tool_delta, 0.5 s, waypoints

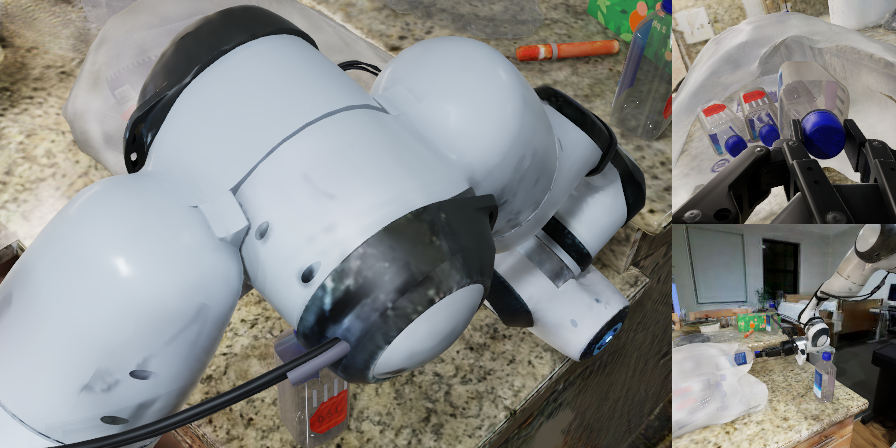R 48 734 774, -60 7 80, 79 25 56, 31. Camera 845, 0 75 67, 100 0 0

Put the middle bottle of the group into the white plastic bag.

R501494590513505494469
